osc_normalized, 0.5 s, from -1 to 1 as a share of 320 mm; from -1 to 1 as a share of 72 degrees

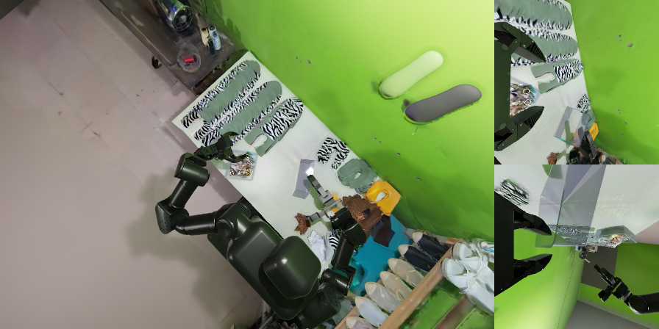R 391 100 164, 17 97 -16, -14 18 97, 46. L 260 438 217, 75 -32 -58, -38 -93 2, 94. Camera 134 285 1318, 6 7 -100, 72 -69 0

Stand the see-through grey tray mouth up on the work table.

[-0.002, 0.012, -0.002, -0.005, 0.000, 0.001, 1.00, 0.000, 0.000, 0.000, 0.000, 0.000, 0.000, -1.00]
